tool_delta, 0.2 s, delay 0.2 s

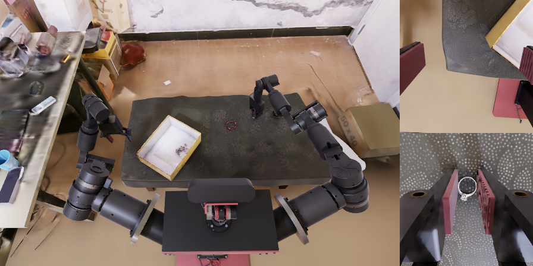R 336 1309 839, 14 98 11, 59 1 -81, 18. L -433 1082 548, 2 100 2, 100 -2 5, 86. Camera 1327, -2 88 48, 100 2 0

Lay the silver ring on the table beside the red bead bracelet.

R501500485500500500496 L500500500
